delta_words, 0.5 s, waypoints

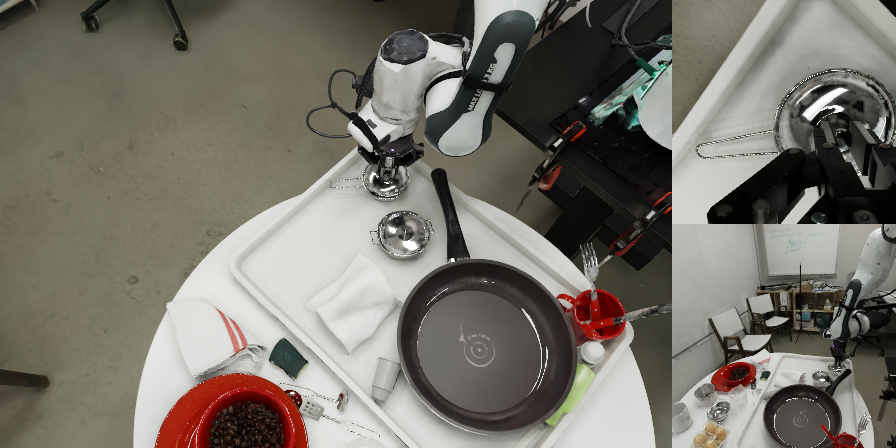R 105 967 616, 0 100 0, 100 0 -8, 18. Camera 1025, 0 89 45, 100 0 0

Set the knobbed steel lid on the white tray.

R left 31 up 39 near 32 tipaway 0 close 17
